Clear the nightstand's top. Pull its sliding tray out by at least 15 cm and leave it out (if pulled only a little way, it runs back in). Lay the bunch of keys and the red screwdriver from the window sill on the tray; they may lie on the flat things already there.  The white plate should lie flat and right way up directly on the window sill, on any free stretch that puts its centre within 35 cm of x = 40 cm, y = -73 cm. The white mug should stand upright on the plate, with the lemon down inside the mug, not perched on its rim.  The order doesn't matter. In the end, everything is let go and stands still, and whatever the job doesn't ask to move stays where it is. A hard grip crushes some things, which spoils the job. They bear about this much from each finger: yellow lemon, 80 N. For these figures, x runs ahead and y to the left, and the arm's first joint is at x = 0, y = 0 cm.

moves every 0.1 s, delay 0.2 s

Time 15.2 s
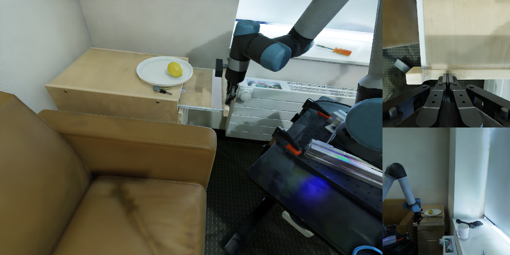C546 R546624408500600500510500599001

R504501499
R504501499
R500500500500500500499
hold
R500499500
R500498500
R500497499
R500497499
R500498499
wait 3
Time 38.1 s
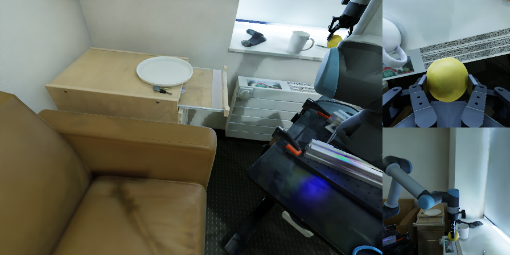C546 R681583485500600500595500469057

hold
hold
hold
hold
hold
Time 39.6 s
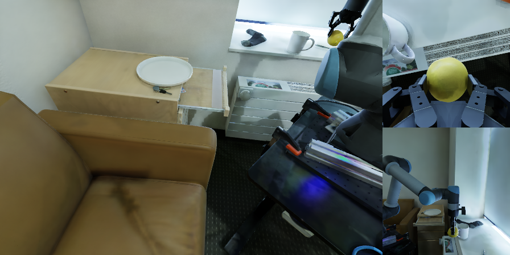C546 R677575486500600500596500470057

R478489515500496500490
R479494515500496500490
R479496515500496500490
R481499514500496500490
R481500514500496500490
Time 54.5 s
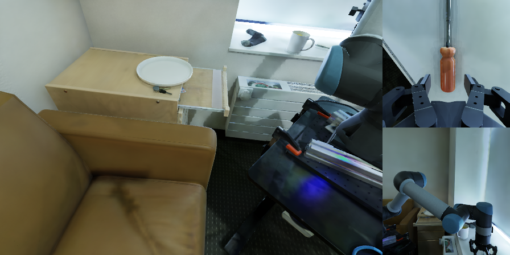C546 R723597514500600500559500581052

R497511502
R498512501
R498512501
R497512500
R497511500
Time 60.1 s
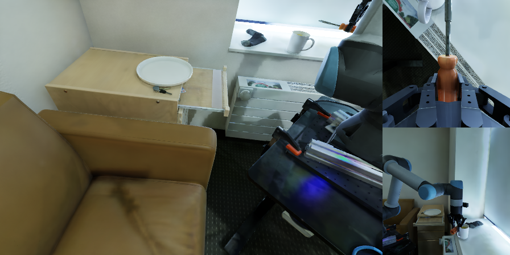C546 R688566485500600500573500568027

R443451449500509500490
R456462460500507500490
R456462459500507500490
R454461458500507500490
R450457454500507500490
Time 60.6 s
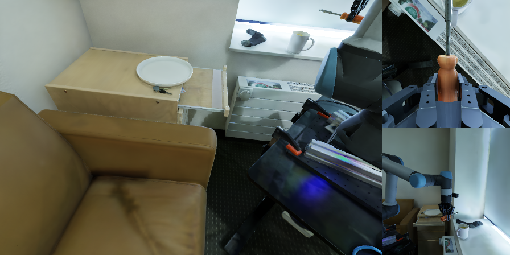C546 R672553472500600500579500562027

R460466463500506500490
R471476473500504500490
R483487484
R491494491
R495498495
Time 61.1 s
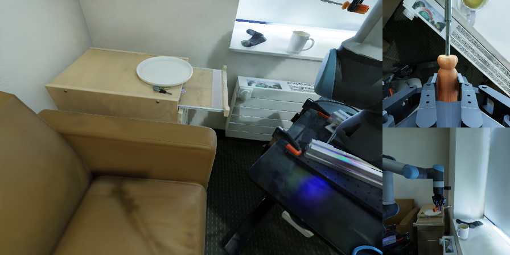C546 R661542461500600500582500557027

R497500497
R499501498
hold
hold
hold
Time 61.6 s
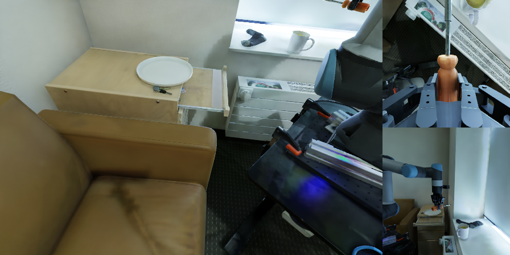C546 R660541460500600500582500557027

hold
R498502503
R490507508
R477514516500502500490
R460524525500503500490
R441535533500504500490
R421546538500505500490
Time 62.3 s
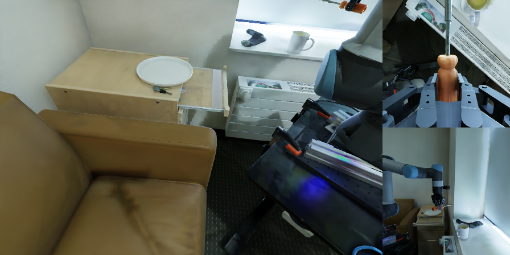C546 R655544463500600500583500556027

R402556540500506500490
R384565538499507500490
R406552527499506500490
R393558521499506500490
R381564513500507500490
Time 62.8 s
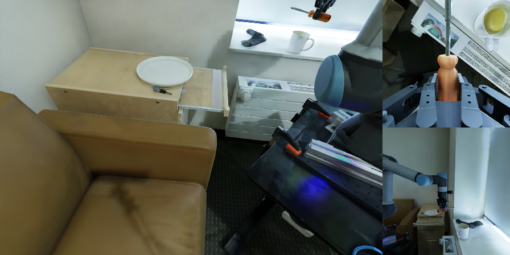C546 R627560475500600500586500551027

R403552508500506500490
R387560500500506500490
R375567489500507500490
R399554488500505500490
R387562477500506500490
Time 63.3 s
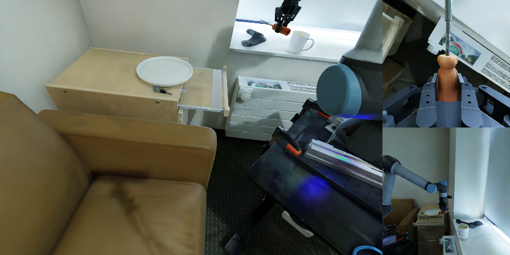C546 R594577477500600500589500545027

R380566466500506500490
R405554470500505500490
R398559460500506500490
R398561451499506500490
R420548459499505500490
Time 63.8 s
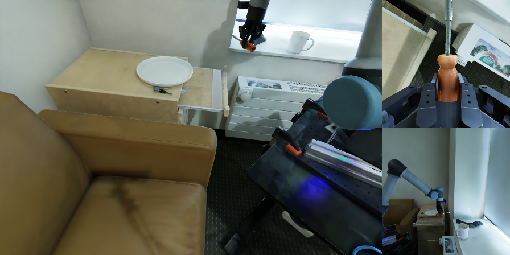C546 R565593470499600500592500540027

R419550451499505499490
R424549448500505499490
R428548446500504499490
R437543449500504500490
R453534460
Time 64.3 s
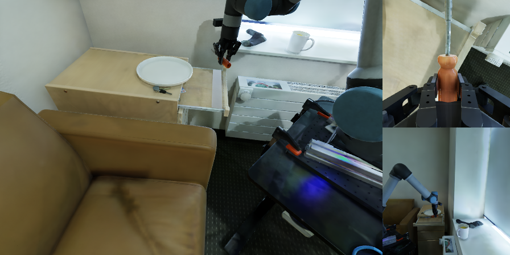C546 R537609454500600500594500535027

R469523473
R482514484
R491508491
R496505495
R498503498
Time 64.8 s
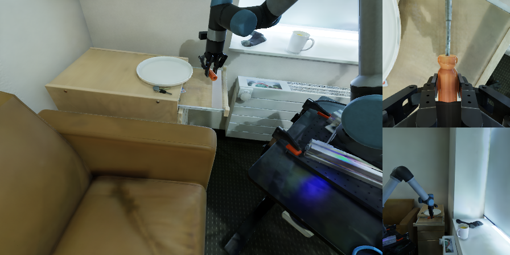C546 R528615446500600500594500533027

R499503499
hold
hold
hold
hold
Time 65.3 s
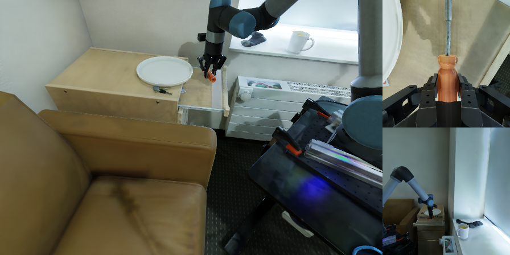C546 R527616446500600500595500533027

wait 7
R500502500
R500505500
R500507500
R500509500
R500508500
R500508499
R500508499
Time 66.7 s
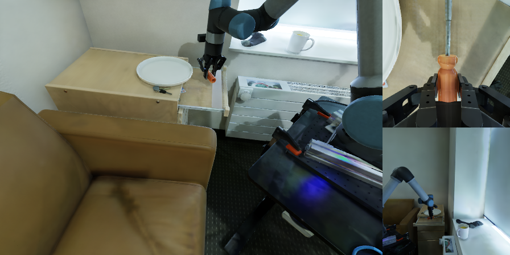C546 R527618446500600500594500533027

R500508499
R501508499
R501508499
R501508499
R501508499
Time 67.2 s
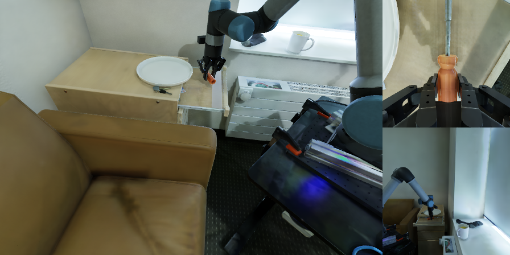C546 R527619446500600500594500533027

R501508498
R501507498
R501507498
R501507498
R501507498
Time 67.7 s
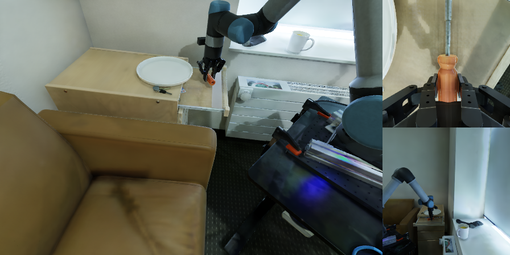C546 R527621446499600500594500533027

R501507498
R501507498
R501507498
R501507498
R501506498
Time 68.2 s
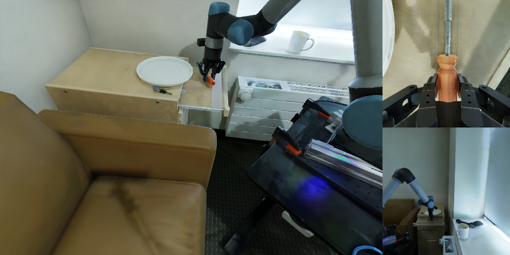C546 R527622446499600500594500533027

R501505498
R501504498
R501503498
R501503498
R501502498
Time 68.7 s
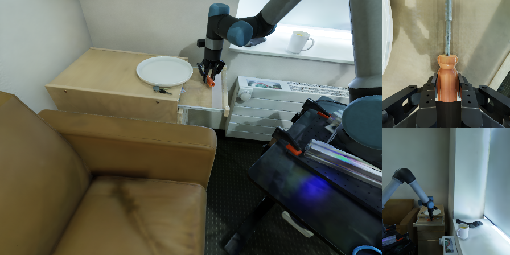C546 R527623446499600500594500533027

R500501499
R500501499
hold
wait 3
R500499500500500500523
R500499500500500500523
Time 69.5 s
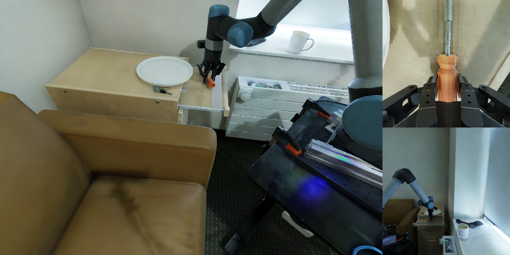C546 R527624446500600500595500533027

R499486500500500500523
R499472500500500500523
R485458491501493500517
R471447483502487499500
R472455484502487500500
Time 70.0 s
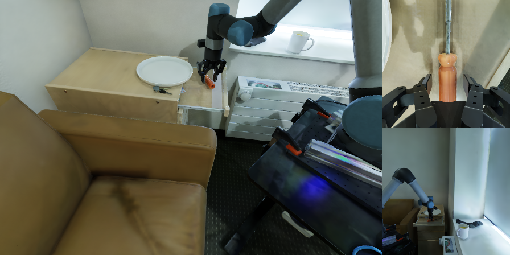C546 R527620445500600499594500533050

R478466488502490500500
R486479494501494500500
R493487498501497500500
R496492500
R498494501
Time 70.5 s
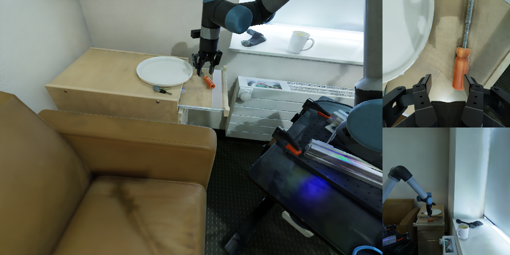C546 R521611441500600501591499542050

R498496502
R499497502
hold
hold
hold
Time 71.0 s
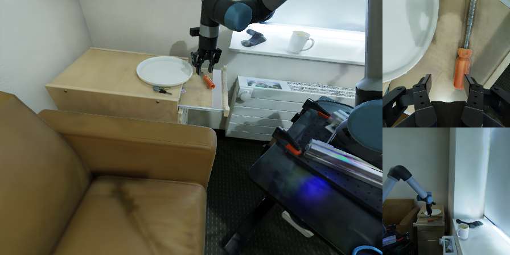C546 R520609442500600501590499543050

hold
R500501499500499500500
R499501499500496500500
R496500497500491500500
R493500496501486500500
R489499494502480500500
R485498493502474501500
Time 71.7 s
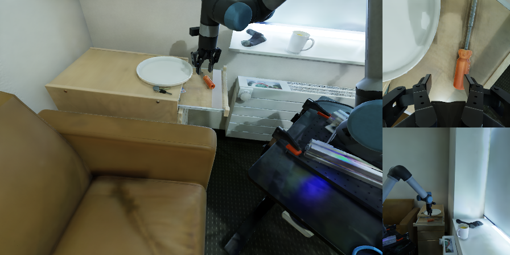C546 R519609441500600502587499549050

R482498491503469501500
R479497490503464501500
R476497488504460500500
R475496487504456500500
R473496485505454500500
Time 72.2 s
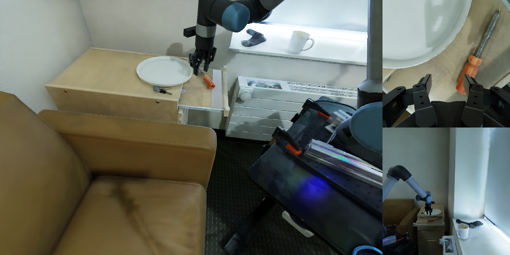C546 R514608439498600504567498574050

R472497484505452499500
R472497483505451499500
R472497483506450499500
R472497482506450498500
R473497482506451498500
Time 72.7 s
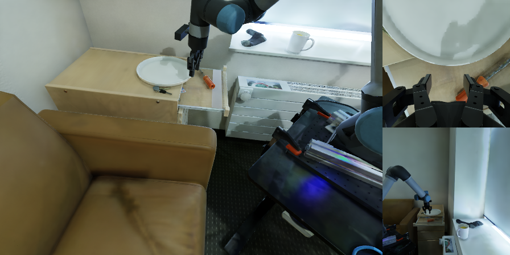C546 R506606434496600508523493597050

R474497482506453498500
R475497483506455498500
R477497484506458498500
R479498485506462498500
R481499486505466498500
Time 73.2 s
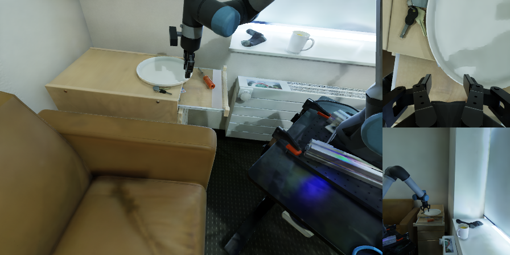C546 R499604430493599512478487597050

R484499488504471498500
R487500490503477498500
R491501492502483498500
R494502495502489499500
R496502497501494499500
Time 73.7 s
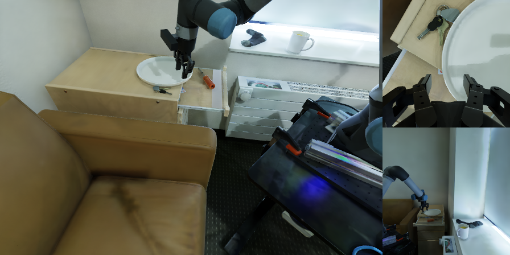C546 R494603426490599514448483584050

R498503498501497500500
R499503498
R500503499
R500503499
R501503499
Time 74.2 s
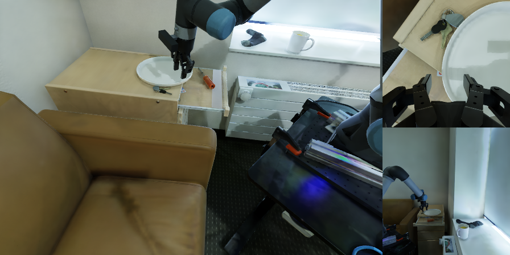C546 R493603426490598515445482581050

R501503499
R501502499
hold
hold
hold
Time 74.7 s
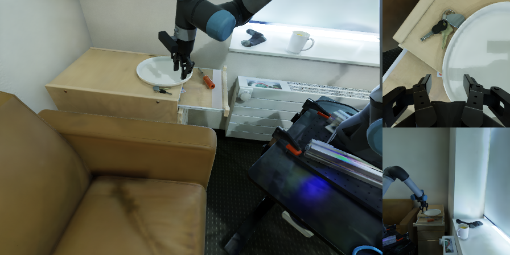C546 R493604425490598515445482581050

hold
R500504500500500500474
R500508500500500500474
R500511500500500500474
R500513500
R500513501500500500488
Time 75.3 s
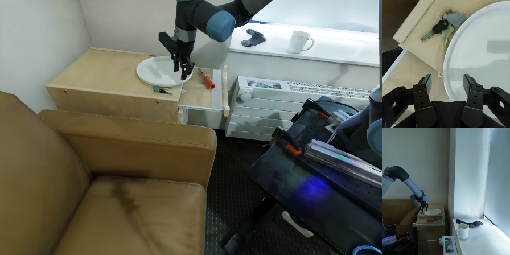C546 R493605425490598514445483581036

R499512501
R499511501
R499510501
R499510502
R499509502
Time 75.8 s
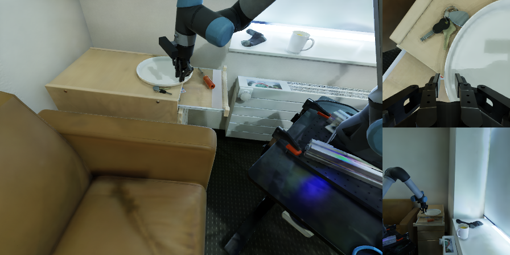C546 R493609425490598514445483581024

R499508502
R499507502
R499506502
R499505502
R499504502
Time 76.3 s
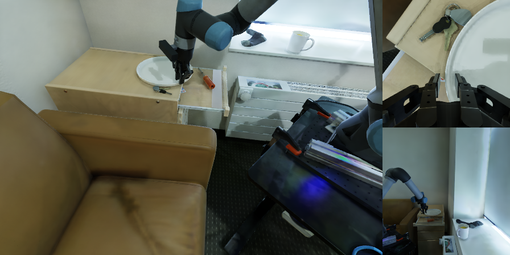C546 R493611425490599514445483581024

R499504502
R499503502
R499503502
R499503502
R499503503
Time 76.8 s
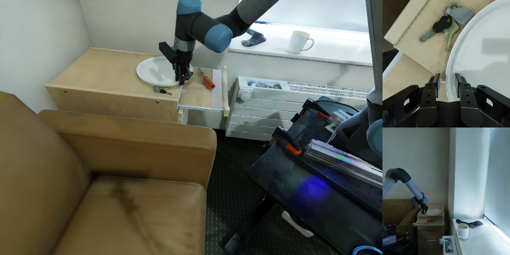C546 R493613425490599514445483582024

R498503503
R498503503
R498503503
R498503503
R498502503
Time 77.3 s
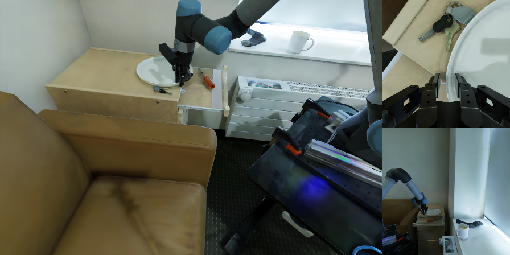C546 R493614425491599514445483582024

R498501503
R498500503
R498499503
R499498502
R499498502
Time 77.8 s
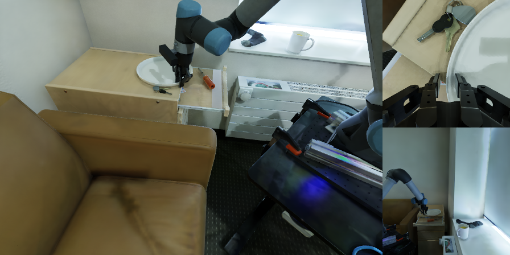C546 R492615426490599514445483581024

hold
hold
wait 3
R500500500500500500476
R500499500500500500476
R500499500500500500476
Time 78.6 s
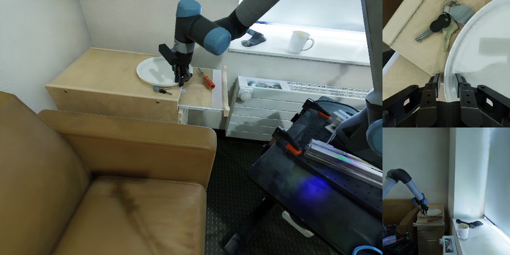C546 R492615426490598514445482581024

R500499500
R500499500500500500490
R500500499500500500491
R499487501500500500491
R498474503500500500491
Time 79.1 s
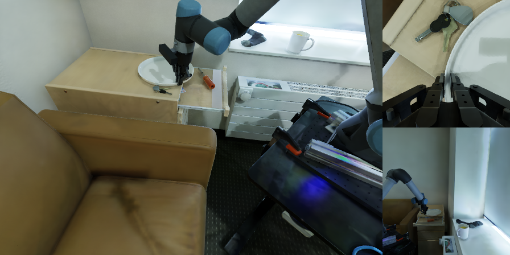C546 R492614426490598515445482581008

R495453508498500499491
R492435512496500498492
R487423519492500495492
R483417524488500492493
R486434520490500493493
